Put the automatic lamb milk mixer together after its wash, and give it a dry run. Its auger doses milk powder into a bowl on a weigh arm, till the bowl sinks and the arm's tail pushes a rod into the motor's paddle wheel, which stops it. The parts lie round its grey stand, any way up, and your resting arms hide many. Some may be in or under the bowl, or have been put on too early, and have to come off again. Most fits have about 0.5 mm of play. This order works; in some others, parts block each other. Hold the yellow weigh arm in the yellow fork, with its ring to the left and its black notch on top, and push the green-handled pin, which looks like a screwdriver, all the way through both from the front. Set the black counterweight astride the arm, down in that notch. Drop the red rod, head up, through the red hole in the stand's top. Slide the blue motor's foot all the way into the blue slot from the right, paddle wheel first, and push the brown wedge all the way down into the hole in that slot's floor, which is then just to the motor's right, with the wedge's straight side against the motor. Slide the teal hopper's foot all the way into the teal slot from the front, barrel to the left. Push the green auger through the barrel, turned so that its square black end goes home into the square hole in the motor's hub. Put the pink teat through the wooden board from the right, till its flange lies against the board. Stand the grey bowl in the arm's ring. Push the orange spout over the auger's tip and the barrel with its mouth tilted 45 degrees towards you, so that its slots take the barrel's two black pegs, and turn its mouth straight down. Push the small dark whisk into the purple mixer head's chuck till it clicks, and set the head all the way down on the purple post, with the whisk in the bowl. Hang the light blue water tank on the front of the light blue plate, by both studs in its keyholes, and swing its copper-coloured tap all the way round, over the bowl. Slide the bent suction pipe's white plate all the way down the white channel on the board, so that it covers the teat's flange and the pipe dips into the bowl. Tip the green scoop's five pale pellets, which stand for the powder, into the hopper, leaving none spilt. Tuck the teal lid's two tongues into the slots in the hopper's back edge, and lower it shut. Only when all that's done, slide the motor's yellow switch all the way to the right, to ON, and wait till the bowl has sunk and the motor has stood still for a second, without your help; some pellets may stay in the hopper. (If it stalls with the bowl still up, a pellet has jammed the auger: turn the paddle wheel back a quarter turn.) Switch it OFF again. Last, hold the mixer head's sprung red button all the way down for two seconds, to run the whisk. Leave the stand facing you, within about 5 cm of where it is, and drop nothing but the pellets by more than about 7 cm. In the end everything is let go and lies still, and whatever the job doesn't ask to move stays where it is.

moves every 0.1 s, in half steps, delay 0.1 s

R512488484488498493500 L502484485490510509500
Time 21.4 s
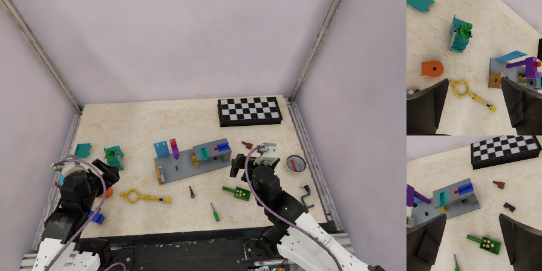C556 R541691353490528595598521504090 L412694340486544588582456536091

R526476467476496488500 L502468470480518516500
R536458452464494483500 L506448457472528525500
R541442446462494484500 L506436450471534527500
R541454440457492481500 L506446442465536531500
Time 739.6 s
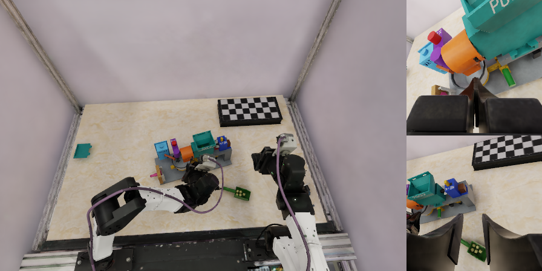C556 R553692360475529592594529516034 L485720365484522596587549504000

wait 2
L501498504
L500498506
L499498511
L498498513
L500498515
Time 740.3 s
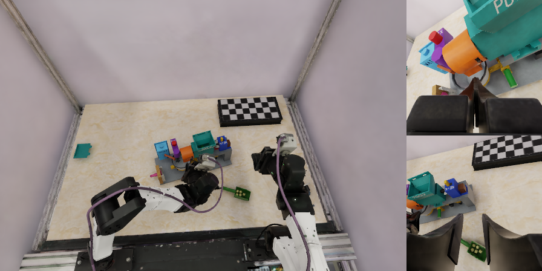C556 R553692360475529592594529516034 L484720366483522596587549505000

L502498514
L506498513
L508496514503504495500
L508498514501506498500
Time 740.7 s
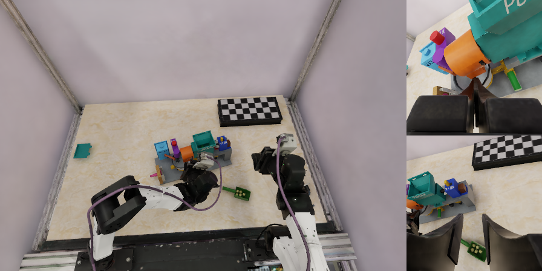C556 R553692360475529592594529516034 L483720367481522596587548506000

L509498516501506498500
L509498516501506498500
L509498516499506498500
L510498514499508498500
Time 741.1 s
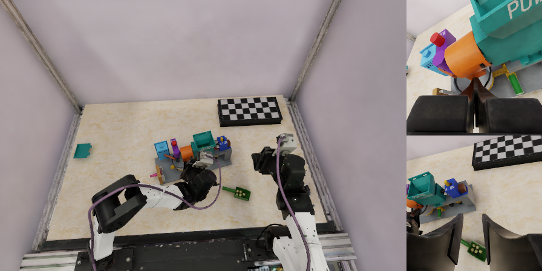C556 R553692360475529592594529516034 L482721368480521596587548507000

L510496512499508498500
L510496512501506498500
L511496509501506498500
L510496507501506496500
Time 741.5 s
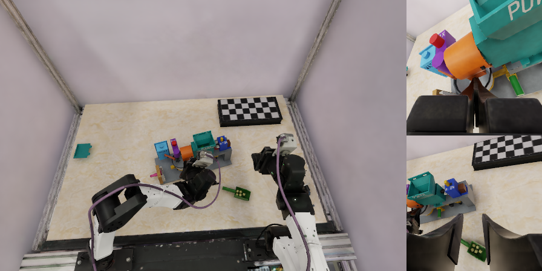C556 R553692360475529592594529516034 L482721369481522596587549507000

L510496507501506496500
L500500500500500500500
L500500500
hold
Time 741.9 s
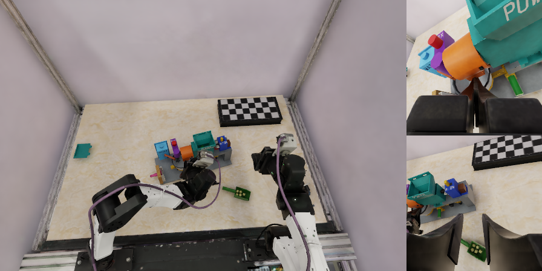C556 R553692360475529592594529516034 L483721369482522596587549506000

hold
L504498486500500500500
L512496476
L516494468499502498500
L510494470
L514490469
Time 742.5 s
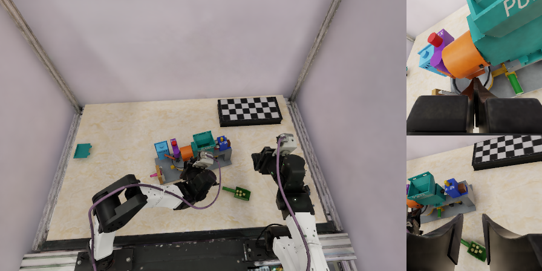C556 R553692360475529592594529516034 L483721368481522596587549506000

L512486469
L512484469
L514482469
L514480469501502498500
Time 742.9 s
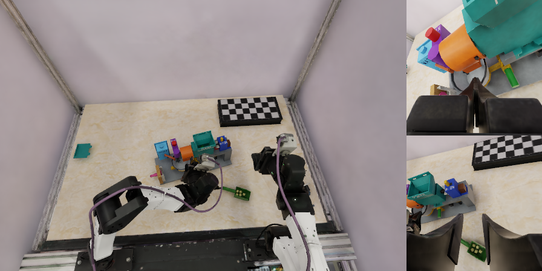C556 R553692360475529592594529516034 L484722366482523596587549505000

L514478471
L512476478
L509474481
L508474485
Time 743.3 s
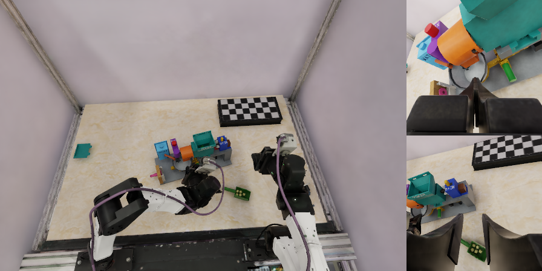C556 R553692360475529592594529516034 L485723363482523596587550505000

L508476485503502495500
L510476485503502495500
L511476486503502495500
L509476487
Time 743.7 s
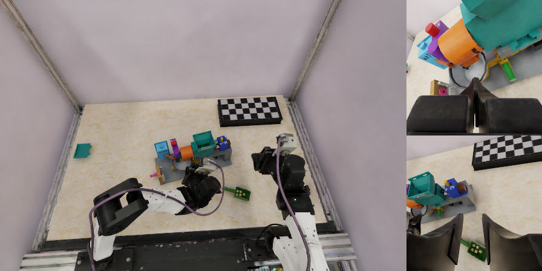C556 R553692360475529592594529516034 L485722363482523596587550505000

L503480495
L498486501
L497494503
L499500502
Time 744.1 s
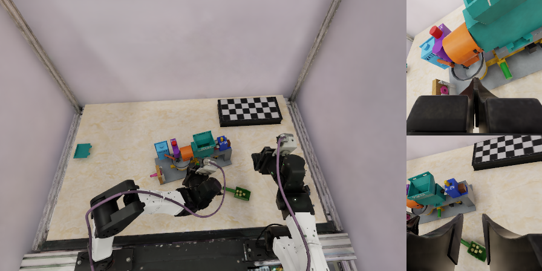C556 R553692360475529592594529516034 L486720361483522596588548504000

hold
hold
R511510495495512510500
R524518489491524519500
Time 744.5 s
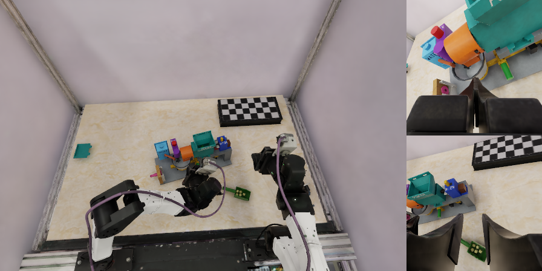C556 R553692360475529592594529516034 L486719361483522596588548505000

R536530481486534529500
R545542476479540535500
R553550474475544536500
R552552472474546539500
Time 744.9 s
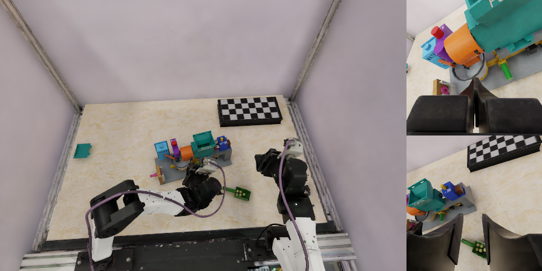C556 R557692358484529595592539503034 L486719361483522596588548505000

R550558471472544539500
R551560468473544541500
R551556468473546541500
R551556466473544541500
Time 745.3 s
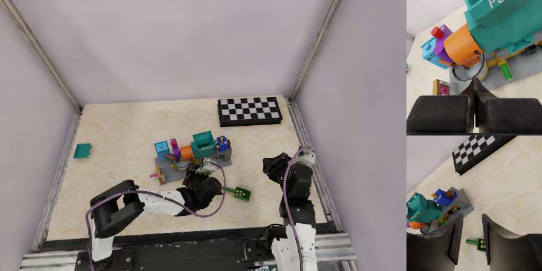C556 R564696354499534594582554481034 L486719361483522596588548505000

R548556463474542541500
R549556463474542541500
R545554462475542543500
R537554462475538543500
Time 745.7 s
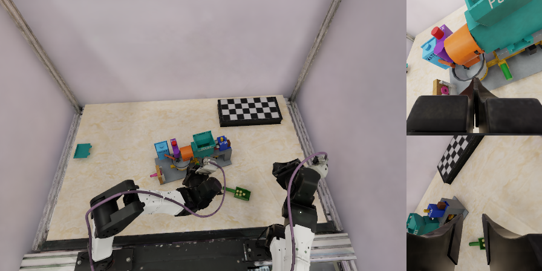C556 R574701350515543589564564458034 L486719361483522596588548505000

R535552463476536545500
R533550463478536544500
R534548465478536546500
R530542466480536545500
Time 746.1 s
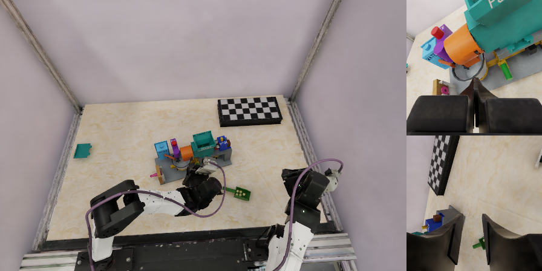C556 R581707345526554580541569440034 L486719361483522596588548505000

R530538468482536545500
R529532471484536544500
R529524473485536542500
R530518475487536541500
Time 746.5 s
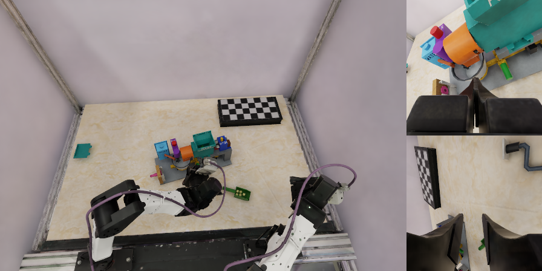C556 R588714340530567568513568427034 L486720361483522596588548505000

R531516476488536539500
R529516477488538539500
R527518478488538539500
R527518479488540539500
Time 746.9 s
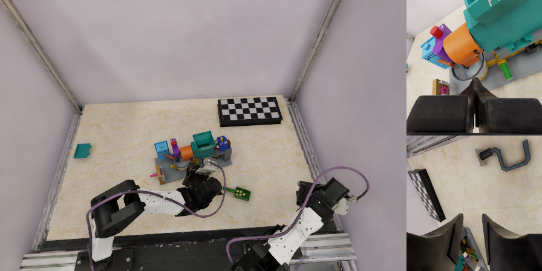C556 R594717336530577557487562423034 L486720361483522596588548505000

R527518479487542539500
R527520478487542539500
R525522478485544540500
R524524476484544538500
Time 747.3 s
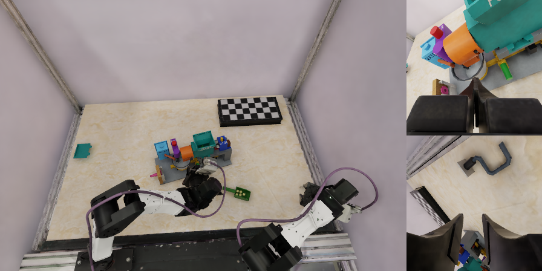C556 R598721334525585547462553424034 L486719361483522596588548505000

R520526477482544539500
R521522479483546536500
R517522480483546536500
R513524480483544536500
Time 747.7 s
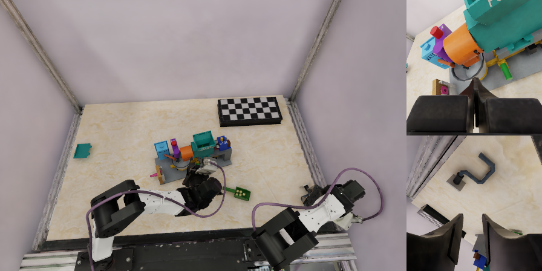C556 R602725332517592536439539431034 L486719361483522596588548505000

R509524481483542534500
R505522482483542534500
R501520483482540532500
R499520484482538532500
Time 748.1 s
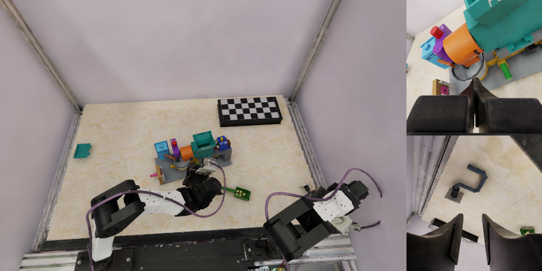C556 R605729331510596528423525441034 L486719361483522596588548505000

R495514485485528525500
R494514485486526525500
R490514486486526525500
R490510486488522522500
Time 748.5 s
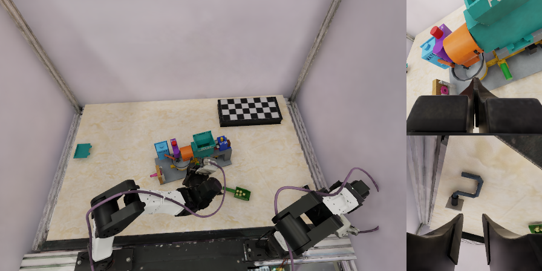C556 R606731332504597523415515450034 L486719361483522596588548505000

R488514487486524525500
R486514487485526525500
R486510487486522523500
R485506486489516518500
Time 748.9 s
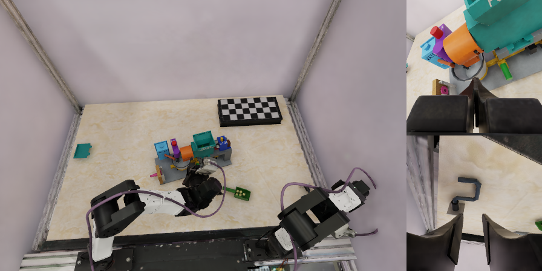C556 R606733332499598520409507458034 L486719361483522596588548505000

R485500486491510513500
R485498486491506511500
R483498486491504511500
R483498486491504511500
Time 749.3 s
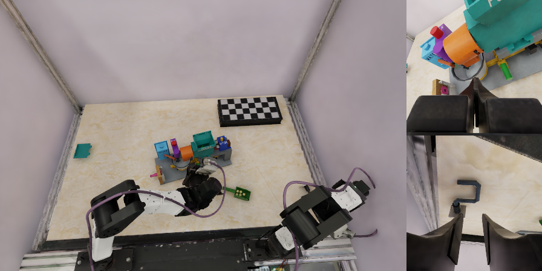C556 R606734332497598519408505462034 L486719361483522596588548505000

R484500488492502509500
R486502489494502508500
R490502493495500506500
R494502495
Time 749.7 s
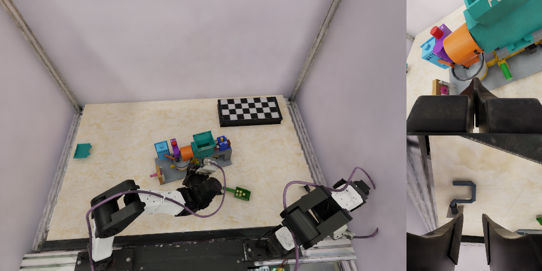C556 R605733331495599516407501463034 L486719361483522596588548505000

hold
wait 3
R503518503
R504532505499502498500
R503536503
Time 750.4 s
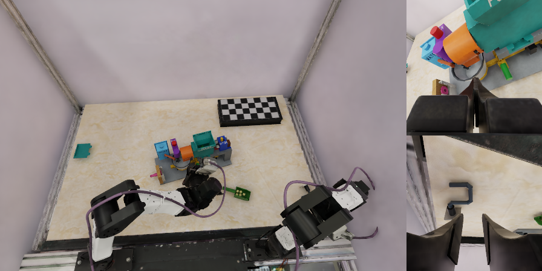C556 R604734330493599515407499463034 L486719361483522596588548505000

R501542502
R494542500
R492540500
R492536500
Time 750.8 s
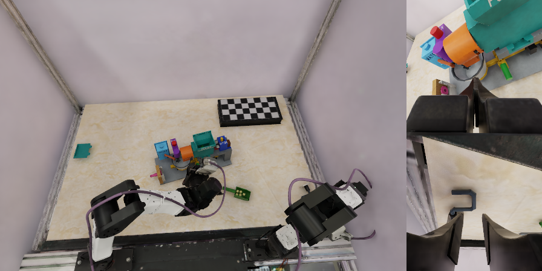C556 R606738331494599515407499465034 L486719361483522596588548505000

R492532502
R492532502
R490530501
R487530500
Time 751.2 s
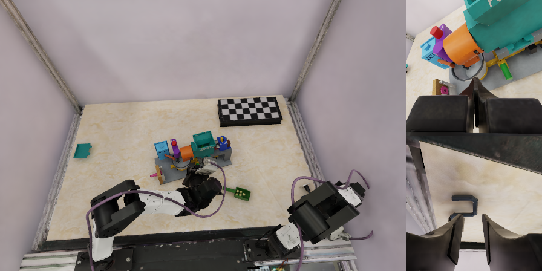C556 R606741331494599515406500465034 L486719361483522596588548505000

R487530500
R487526498
R489520497
R488516495
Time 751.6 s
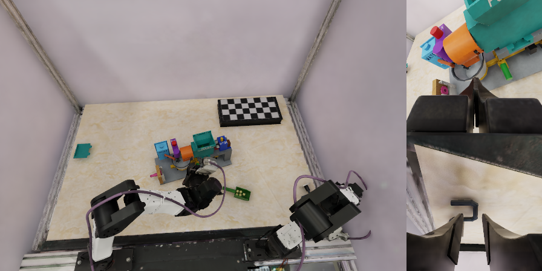C556 R606743332494599515406500465034 L486719361483522596588548505000

R488514495
R486514496
R486514494
R488512495
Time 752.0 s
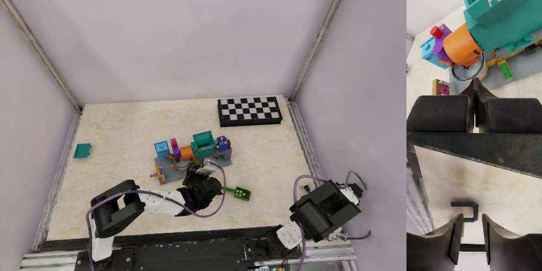C556 R606744332494599515406500465034 L486719361483522596588548505000

R493506498
hold
hold
hold
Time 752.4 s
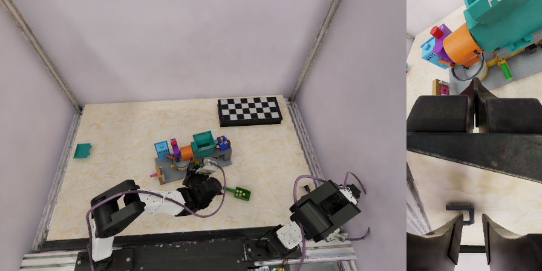C556 R605745331494599515407499464034 L486719361483522596588548505000

hold
R499500498500500500466
R500500500500500500466
R500500500500500500479
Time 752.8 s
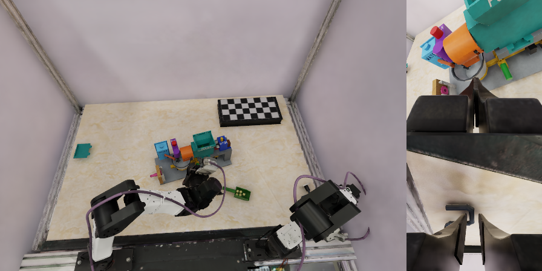C556 R605745331494599514407499464015 L486719361483522596588548505000

R500500500500500500494
R500500500500500500494
R500500500500500500494
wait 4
R500478500 L496492495496508509536
R499454498 L495484489495516520536
R487442506502494501494 L491474482494524529529
